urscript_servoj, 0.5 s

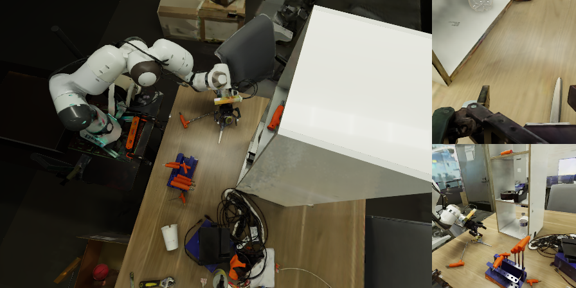R joints 44 64 -9 -80 -52 114 -35, 622 224 84, 36 -76 -54, -92 -37 -9, 82. Camera 681 -255 1271, -8 29 -95, 96 27 0
servoj([0.7694, 1.1186, -0.1639, -1.3962, -0.9112, 1.9936, -0.6075])
rq_move(0)

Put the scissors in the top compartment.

servoj([0.7518, 1.2276, -0.0787, -1.1606, -0.7283, 1.8268, -0.6694])
